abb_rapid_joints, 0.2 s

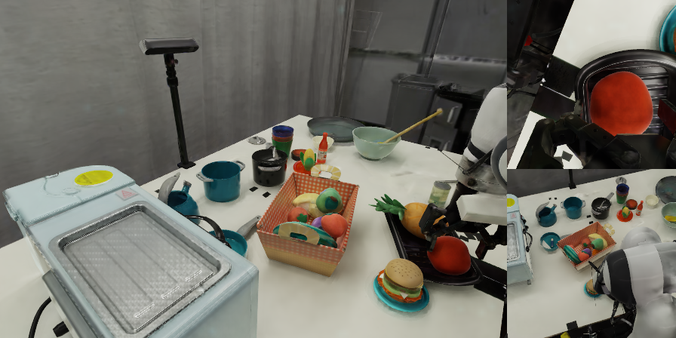R joints 1 10 -11 -163 14 173 40, 341 -81 55, 0 0 -100, 89 45 0, 88. Camera 362 545 502, 56 -68 -47, -77 -64 1
MoveAbsJ [1.5,10.1,-11.2,-162.8,14.2,172.8,40.3], vmax, fine, tool0;
g_MoveTo 88.2;

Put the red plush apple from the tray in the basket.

MoveAbsJ [-1.9,14.0,-7.6,-160.9,17.4,174.8,38.1], vmax, fine, tool0;
g_MoveTo 88.1;
